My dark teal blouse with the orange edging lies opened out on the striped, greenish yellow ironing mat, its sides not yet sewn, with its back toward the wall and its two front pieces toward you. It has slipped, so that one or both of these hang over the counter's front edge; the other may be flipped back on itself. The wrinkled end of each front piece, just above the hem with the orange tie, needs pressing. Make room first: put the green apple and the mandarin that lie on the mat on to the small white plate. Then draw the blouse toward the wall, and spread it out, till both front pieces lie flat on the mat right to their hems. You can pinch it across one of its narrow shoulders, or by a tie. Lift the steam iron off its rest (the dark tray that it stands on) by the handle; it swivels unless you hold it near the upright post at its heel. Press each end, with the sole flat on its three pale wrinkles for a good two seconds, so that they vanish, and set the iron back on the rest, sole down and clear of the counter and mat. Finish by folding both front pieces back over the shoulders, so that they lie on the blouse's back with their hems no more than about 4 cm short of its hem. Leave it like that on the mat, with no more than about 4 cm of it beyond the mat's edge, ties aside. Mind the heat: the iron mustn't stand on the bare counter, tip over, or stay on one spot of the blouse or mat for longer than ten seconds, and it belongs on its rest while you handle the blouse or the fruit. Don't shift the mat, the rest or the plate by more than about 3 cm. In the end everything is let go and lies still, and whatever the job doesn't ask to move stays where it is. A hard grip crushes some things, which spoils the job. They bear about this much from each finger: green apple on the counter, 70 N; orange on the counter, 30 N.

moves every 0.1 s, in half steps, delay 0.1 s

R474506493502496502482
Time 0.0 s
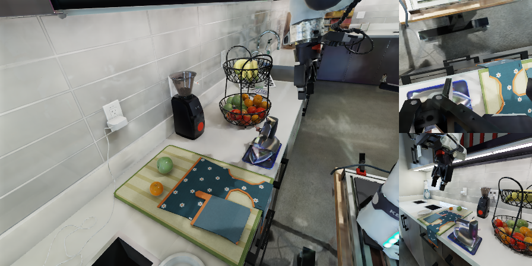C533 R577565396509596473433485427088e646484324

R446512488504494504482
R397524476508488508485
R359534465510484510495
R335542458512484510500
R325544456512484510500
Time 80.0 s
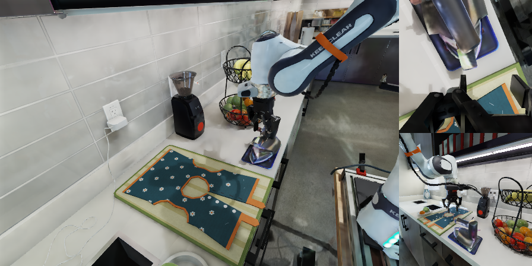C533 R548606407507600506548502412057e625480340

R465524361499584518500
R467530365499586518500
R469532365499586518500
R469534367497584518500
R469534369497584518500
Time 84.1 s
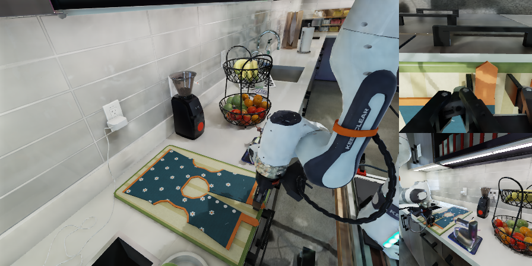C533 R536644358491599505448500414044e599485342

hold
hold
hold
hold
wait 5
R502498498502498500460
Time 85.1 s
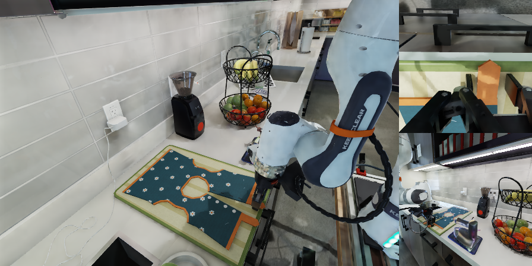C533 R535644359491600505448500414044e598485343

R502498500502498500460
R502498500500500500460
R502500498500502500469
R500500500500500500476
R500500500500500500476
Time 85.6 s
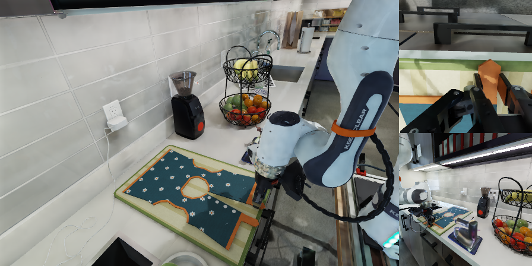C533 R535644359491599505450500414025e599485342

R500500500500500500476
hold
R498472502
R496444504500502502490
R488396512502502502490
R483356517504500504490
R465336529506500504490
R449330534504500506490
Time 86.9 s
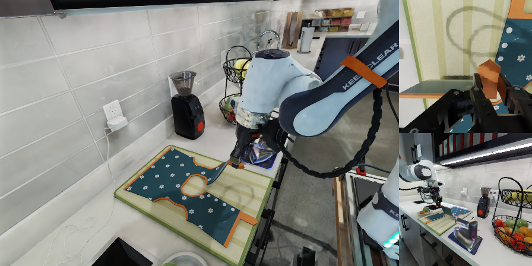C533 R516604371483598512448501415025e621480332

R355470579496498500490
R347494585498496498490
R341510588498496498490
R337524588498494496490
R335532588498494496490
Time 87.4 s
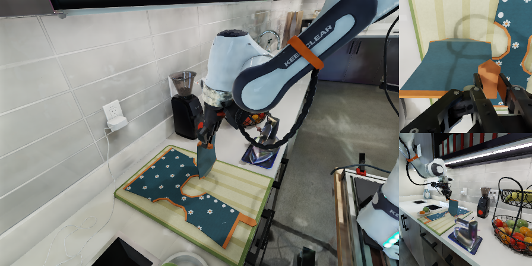C533 R489595388478597513447500415025e603484341

R335544588498494496490
R337554588498496494490
R341572586498496494490
R343586582498496494490
R351608577498496494490
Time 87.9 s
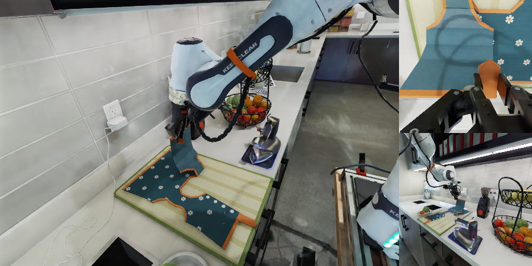C533 R465600402477596514447500415025e583495353

R361624569498496494490
R384628556498494494490
R402624543498494494490
R423612529498494494490
R437600520498494494490
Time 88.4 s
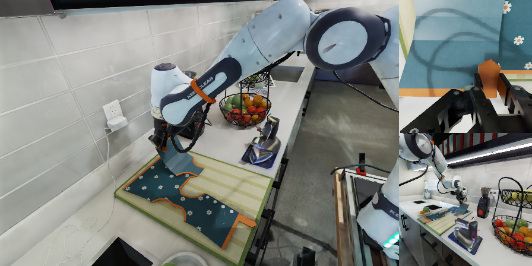C533 R444621415478597513447499415025e563518363

R452592512500494496490
R460592507500494496490
R468584501500494496490
R474576497500494496490
R478554495502494496490
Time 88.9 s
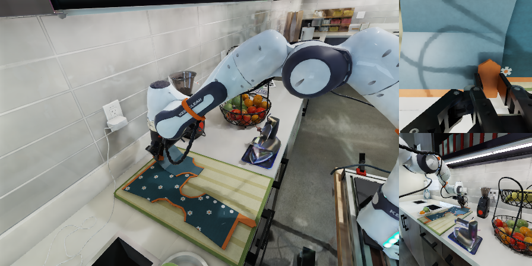C533 R440634418478597512447499415025e557530366

R484536491502494496490
R486524490502494498490
R490518488502494496490
R492516488502494496490
R493518486502494496490
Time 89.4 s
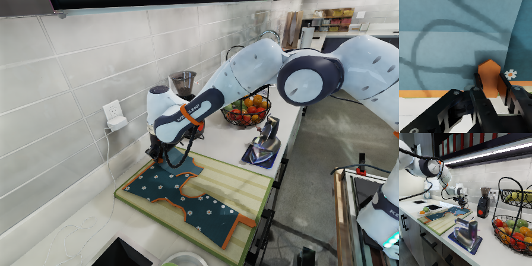C533 R438638419478597512447499415025e555535367

R494518488500496496490
R496514490
R500508494
R502508494
R502508494
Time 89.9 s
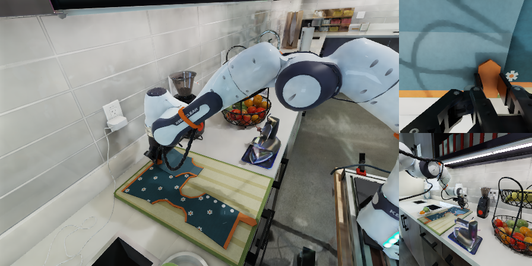C533 R437639418479597513448501414025e554537366

R502508494
R502506494
R502506494
R502506494
R502506494
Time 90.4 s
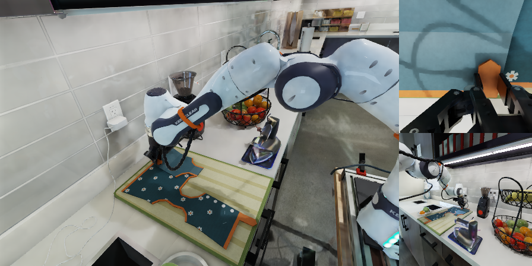C533 R437639418479597513448500414025e554537366

R502506494
R502506494
R502506494
R502506494
R502504494500500500528
R502504494500500500528
R502502494500500500527
R502492502500500502518
R510452506502500502510
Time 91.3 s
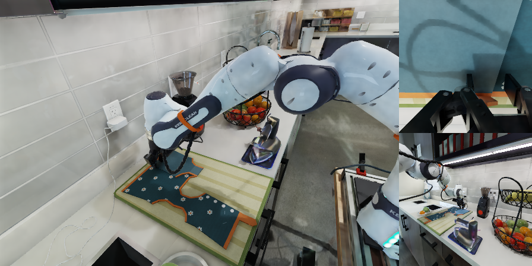C533 R437643415481597511449500414051e554537365

R520424507
R546386488
R573354469
R608356438500502498500
R635370411498502496500
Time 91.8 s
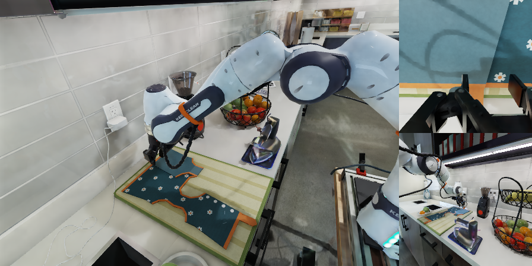C533 R440633413480597512450500414052e557529363

R656406390498502496500
R666434378498504496500
R671452374498506498500
R671458374498506498500
R669456376498506500500
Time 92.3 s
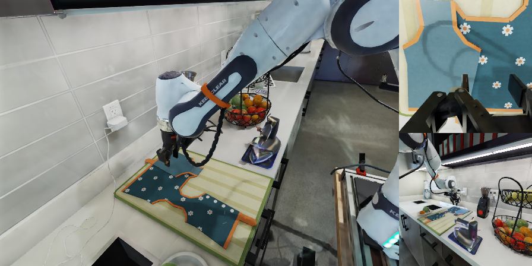C533 R461622393486599508451500413052e571505354

R665454376500506500500
R660452378500506500500
R656452378
R654454381500504502500
R654460385
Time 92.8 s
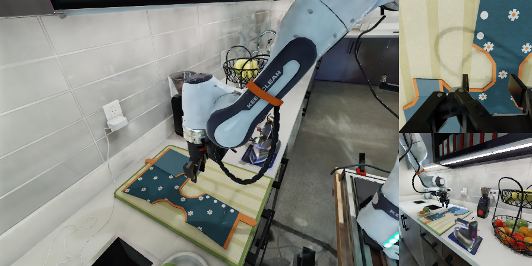C533 R490620367493600505451501413052e590489343

R656468394502504504500
R658476400502506506500
R645484415504506508500
R633490431504506510500
R602490454506506510500
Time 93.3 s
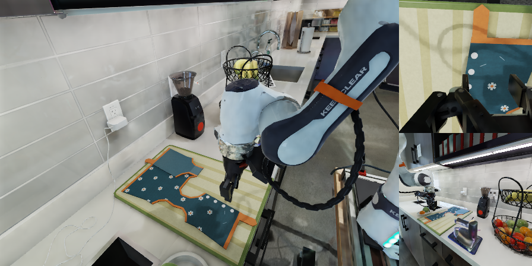C533 R516620348496600503451500413052e608482335

R575488469506504510500
R543482486506504512500
R520480495506504512500
R506478500504504512500
R500480502504504510500
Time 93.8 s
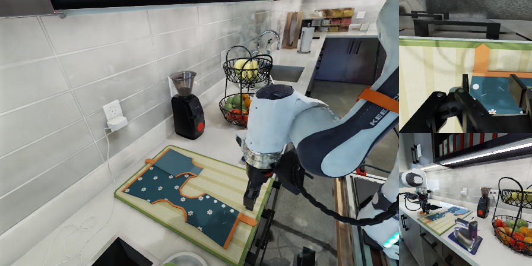C533 R526621344495600503451501413052e617481332

R496480502504504510500
R496480502504504510500
R498482502504504508500
R502486502504502504500
R502492502
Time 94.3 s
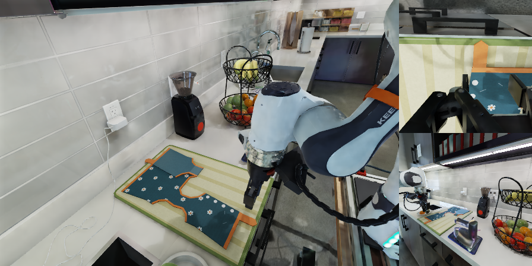C533 R525619344492600504449499414052e620480331

R502498504
R500502506
R500504506
R498504506
R498504506
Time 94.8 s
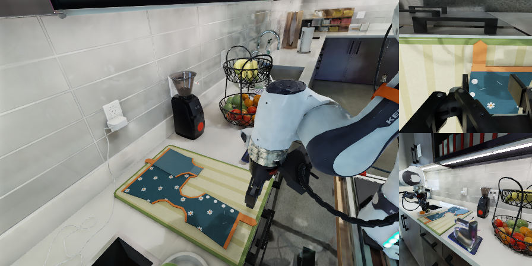C533 R526618344491599505449500414052e622480330

R498504504
R498504502
R498504500
R496504500
R496502500
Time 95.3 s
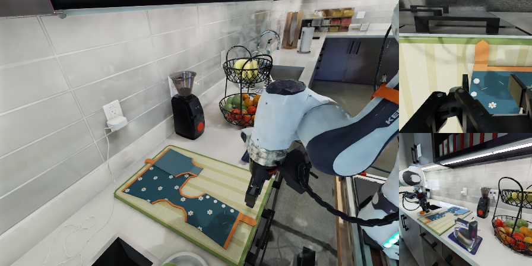C533 R526619344491599506449500414052e622480330

R496502500
R494500500
R496498500
hold
hold
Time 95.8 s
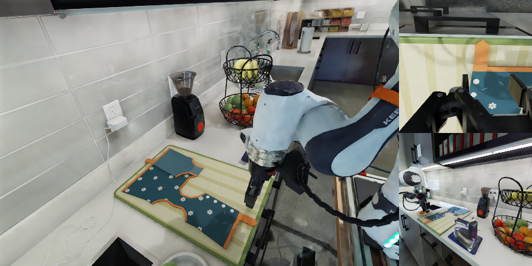C533 R526619344491599505449500414052e621480330

hold
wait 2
R500526500500502500492
R498552498500502500492
R496588498500502502494
R496616496498504502500
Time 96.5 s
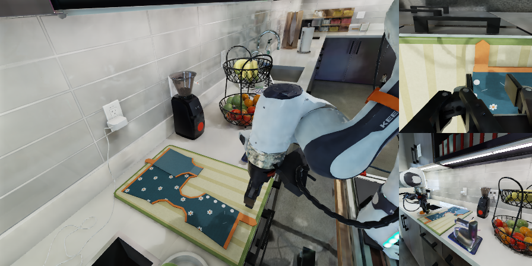C533 R525622344491599506448501414044e617481331

R498616494
R500604494
R498576494
R492552498
R490534502
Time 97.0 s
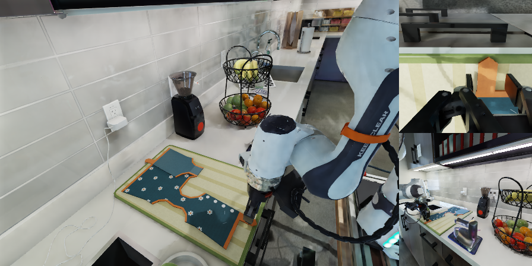C533 R526640343492600505447500415044e599484338

R490528502
R494518502
R494512500
R496504498
R496500496
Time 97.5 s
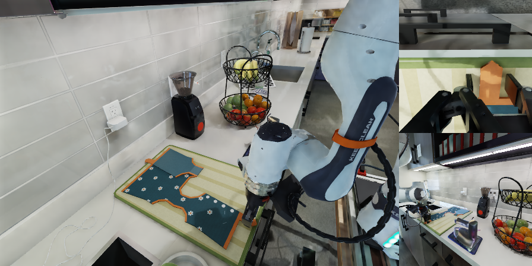C533 R525644344492600505447500415044e594486340

R496498496
R496500496
R498500496
hold
hold
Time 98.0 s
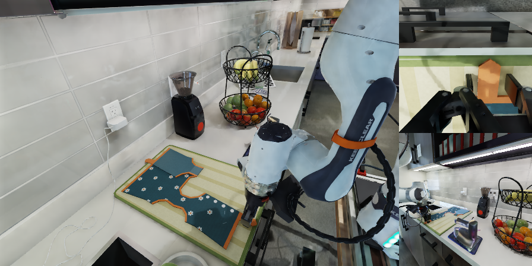C533 R524644344491599505447500415044e594487340

hold
hold
hold
hold
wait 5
R500498500502500500460
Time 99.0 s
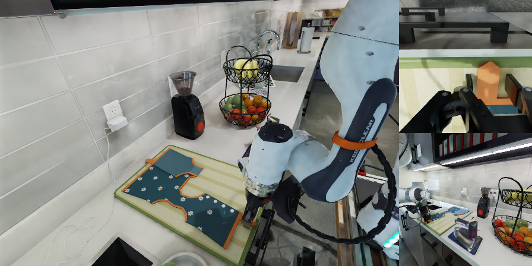C533 R525644343491599505447499415044e593487340

R500498500502500500460
R500498500500500500460
R500498500500500500469
R500498500500500500476
R500498500500500500476
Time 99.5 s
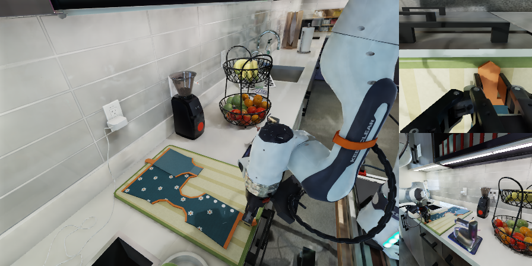C533 R525644344491599505447500415025e594486339

R500498500500500500476
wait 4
R498470502
R496442504502500502490
R486396511
R481358523506496502490
R465340539506496504490
R448334550506496504490
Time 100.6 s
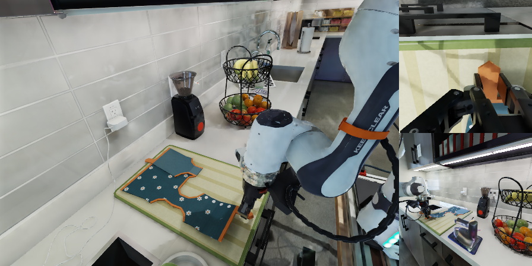C533 R521632344489599506446499416025e604483336

R428352559506496504490
R409370569504496502490
R391398580504496502490
R377420588
R363448593502498500490
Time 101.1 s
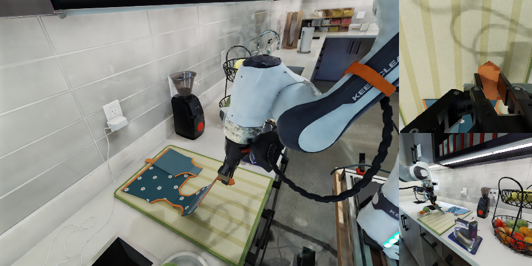C533 R504602356481598510446498416025e615481333

R352470599502498498490
R344496602504496498490
R340512606504496496490
R336526608504496496490
R334532610504496496490
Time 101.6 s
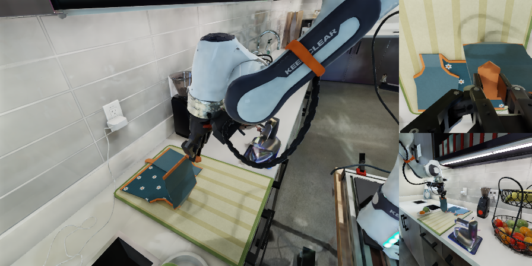C533 R481595369478597511446497416025e601484339

R334546610504496494490
R334556610502496494490
R338574608502496494490
R342590606502496494490
R352612601502496494490
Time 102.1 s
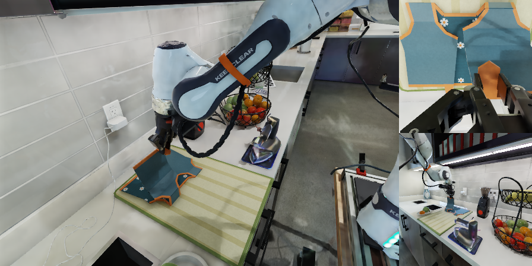C533 R455600385477596512446497416025e578497349

R362628595502496494490
R385632582502496494490
R405628571502496494490
R430616560502498494490
R446604550
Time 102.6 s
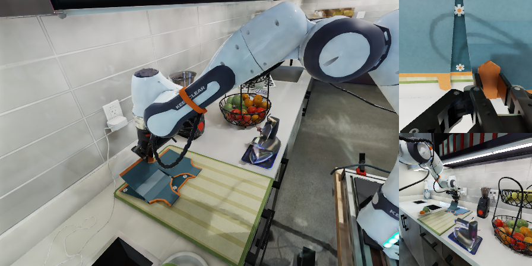C533 R434621397478597512446498416025e558521357

R458598545
R467596539
R477590535
R485582531502496496490
R491562526504496496490
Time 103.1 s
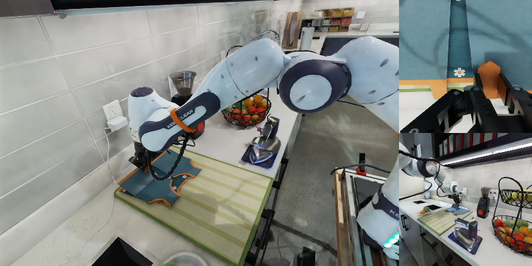C533 R428633400478597511446498416025e552535359

R497542524
R499528522
R501522522
R503522520
R505524520
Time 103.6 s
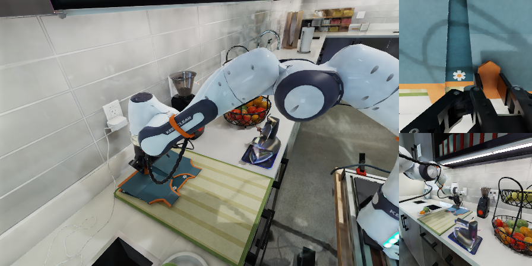C533 R427637401478597512447498415025e551540360

R505524518
R505518516
R504510512
R506506510
R506504508
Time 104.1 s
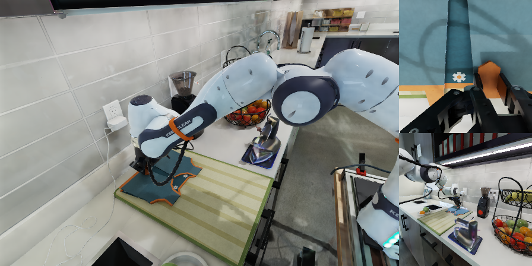C533 R427639402479597512448499415025e550542360

R506504508
R506504506
R506502506
R504502502
hold
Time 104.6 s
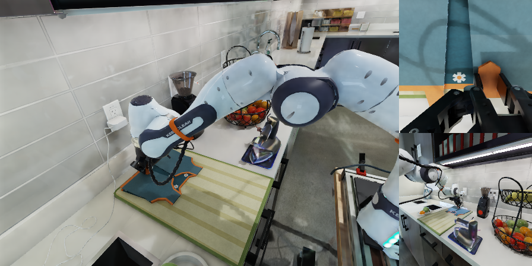C533 R427640404479597513447500415025e550543360

hold
hold
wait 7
R502498496498500500536
R502498496498500500536
R502496496498500500535
